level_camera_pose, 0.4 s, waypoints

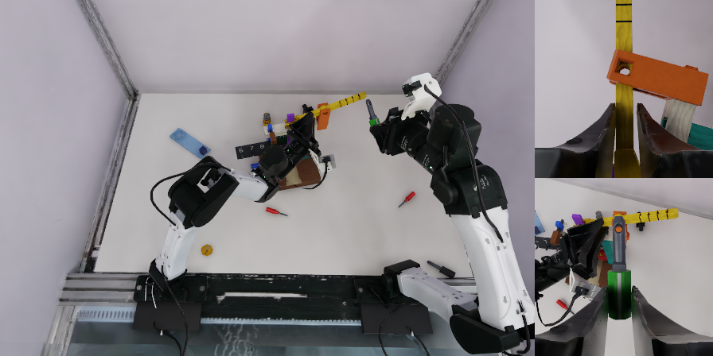R 238 578 454, -35 30 89, 93 4 35, 20. L 120 748 612, 70 -25 67, 28 96 6, 16. Camera 990, -1 87 49, 100 1 0
R559644363465530589593504535020 L530687403570475567528596506016

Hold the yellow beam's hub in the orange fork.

R549671380480563575597505522000 L530687403570475567528596506000
